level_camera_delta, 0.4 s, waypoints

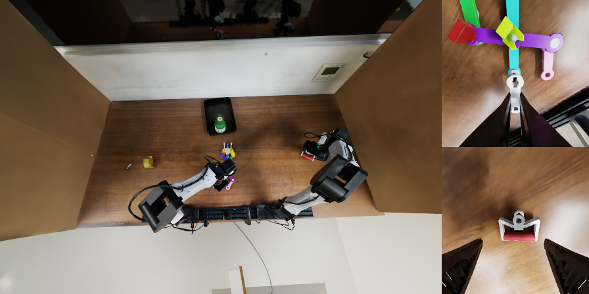R 505 850 296, 7 98 19, 86 4 -50, 96. L -28 863 130, 0 100 0, 71 0 -70, 13. Camera 910, -1 93 37, 100 1 0

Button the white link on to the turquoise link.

R508501501499498496501 L500501499500500500487
